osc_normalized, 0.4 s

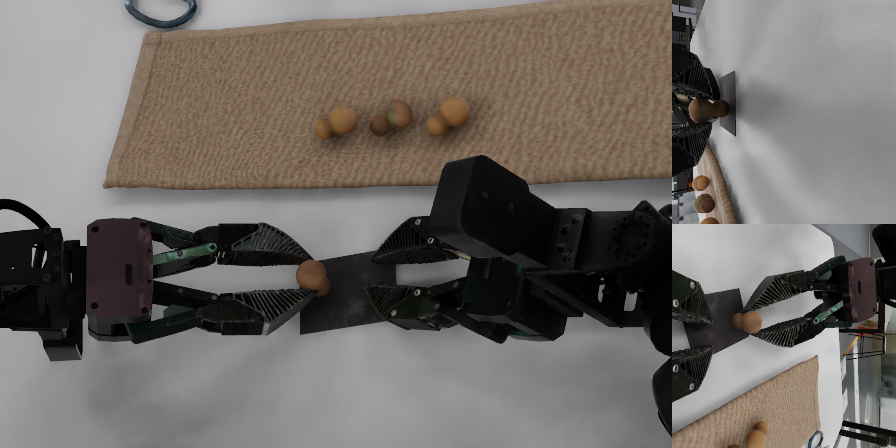R 396 89 10, 13 90 -41, 99 -14 0, 20. L 387 146 30, 22 -81 -54, 97 24 3, 23. Camera 149 -211 710, 35 41 -84, 14 -91 -39

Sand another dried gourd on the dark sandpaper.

[0.000, 0.000, 0.000, 0.000, 0.000, 0.000, 0.60, -0.136, -0.038, 0.005, -0.001, 0.051, -0.077, 1.00]
